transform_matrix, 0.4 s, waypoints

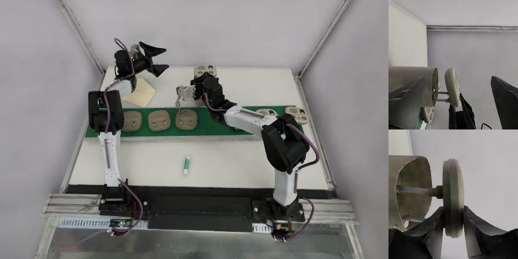R 503 3 213, 90 37 -21, 21 4 98, 23. L 616 197 211, 69 -73 -1, 3 0 100, 88. Camera -124 11 844, 50 3 -87, 5 -100 -1
right matrix: -0.373 0.209 0.904 0.503 0.927 0.039 0.373 0.003 0.043 0.977 -0.209 0.213; gripper: 0.023
left matrix: 0.727 0.025 0.686 0.616 0.686 0.004 -0.727 0.197 -0.021 1.000 -0.015 0.211; gripper: 0.088

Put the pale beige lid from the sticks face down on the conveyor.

right matrix: -0.383 0.102 0.918 0.501 0.920 -0.045 0.389 0.002 0.081 0.994 -0.076 0.262; gripper: 0.011
